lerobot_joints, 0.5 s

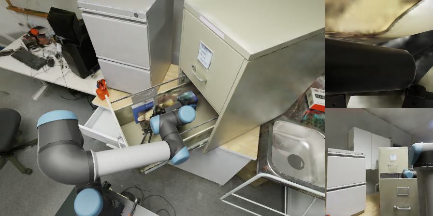R joints -223 -83 106 -111 -65 -96, 531 -173 209, 26 34 -90, 79 -62 0, 48. Camera 24 -355 1105, 53 25 -81, 42 -91 -1
{"j1.pos": -223.3, "j2.pos": -82.7, "j3.pos": 105.7, "j4.pos": -110.7, "j5.pos": -65.1, "j6.pos": -95.8, "grip.pos": 56}

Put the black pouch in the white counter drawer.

{"j1.pos": -224.3, "j2.pos": -83.3, "j3.pos": 100.1, "j4.pos": -105.1, "j5.pos": -72.6, "j6.pos": -97.1, "grip.pos": 8}
